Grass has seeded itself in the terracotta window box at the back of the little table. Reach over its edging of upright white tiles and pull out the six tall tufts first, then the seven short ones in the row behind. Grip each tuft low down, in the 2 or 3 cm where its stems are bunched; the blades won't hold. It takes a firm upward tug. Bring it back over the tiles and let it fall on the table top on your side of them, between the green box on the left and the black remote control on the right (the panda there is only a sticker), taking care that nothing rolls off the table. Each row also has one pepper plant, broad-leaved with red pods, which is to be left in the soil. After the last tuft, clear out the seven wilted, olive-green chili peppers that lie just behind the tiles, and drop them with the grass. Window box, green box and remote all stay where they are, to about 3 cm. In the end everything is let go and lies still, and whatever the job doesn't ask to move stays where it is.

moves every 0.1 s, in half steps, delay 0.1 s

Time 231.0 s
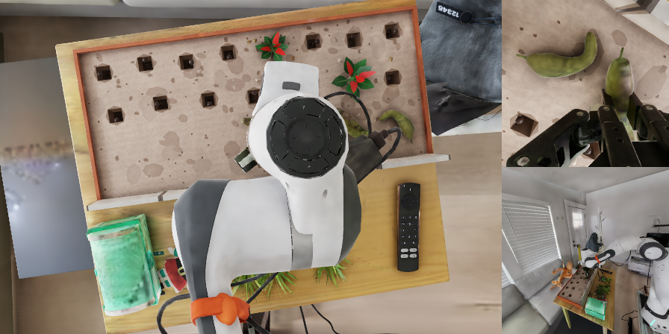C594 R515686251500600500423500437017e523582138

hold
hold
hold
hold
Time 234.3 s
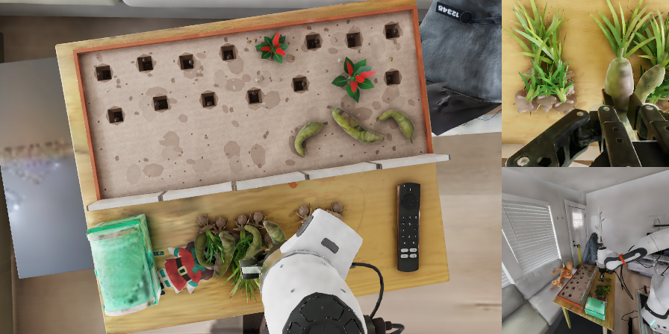C594 R519680207501600497401501483017e523573096

R496526495507508504490
R497528498508508502490
R497528498506506501490
R497522498506506501490
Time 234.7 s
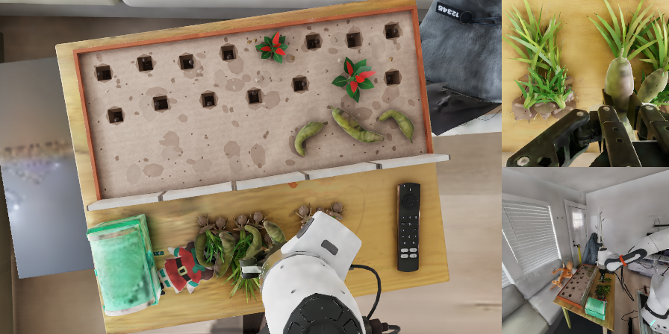C594 R519682207501600497401501485017e523573096

R496518500505504503490
R497514501505504503490
R497512501505504503490
R497512501506504501490
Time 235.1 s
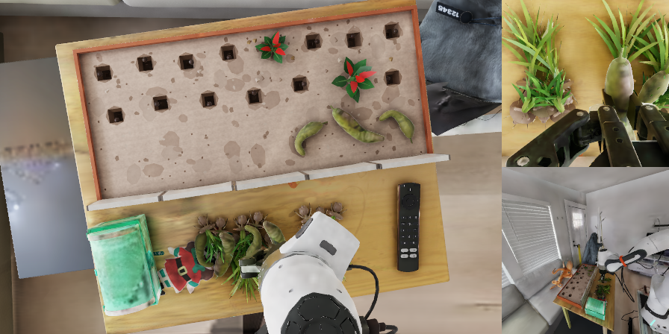C594 R519683206501600497401501486017e522573096

R497512501506504501490
R498510499505502503490
R497506498
hold
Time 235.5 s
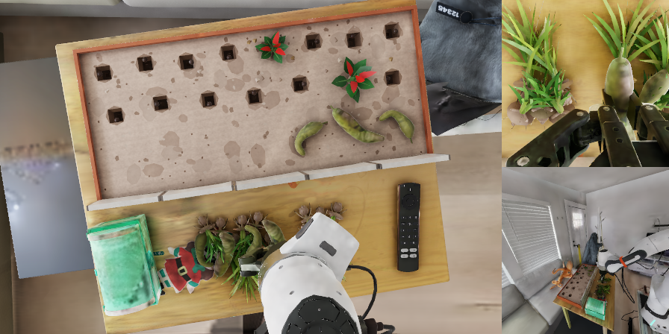C594 R518685207500600499401500487017e522573096

hold
R501494498
R501494498
R502496497
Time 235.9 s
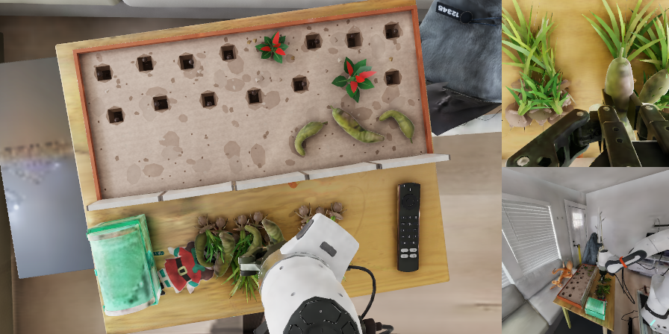C594 R518685207500600500401500487017e522573096

R502498497
hold
hold
hold
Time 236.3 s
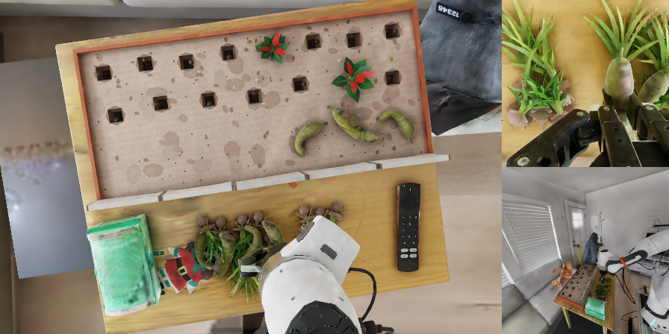C594 R518685206500600500401500487017e522573095

hold
R500500500500500500527
R500500500500500500527
R500500500500500500527
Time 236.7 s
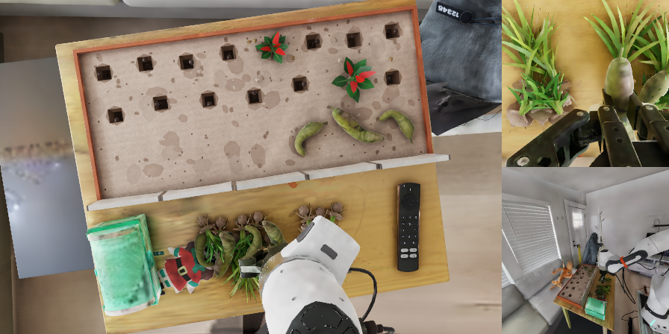C594 R518685206500600500401500487022e522573095

R500500500500500500518
R500500500500500500509
hold
hold
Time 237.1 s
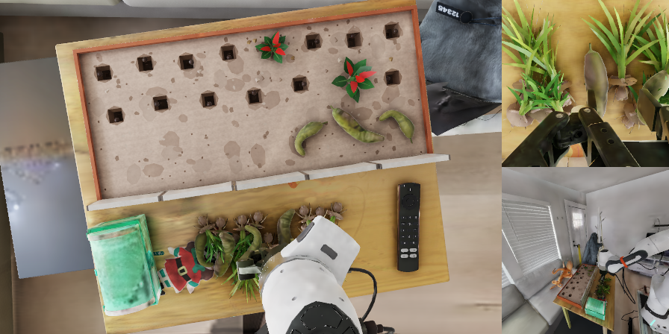C594 R518685206500600500401500487044e522573095

hold
hold
hold
hold
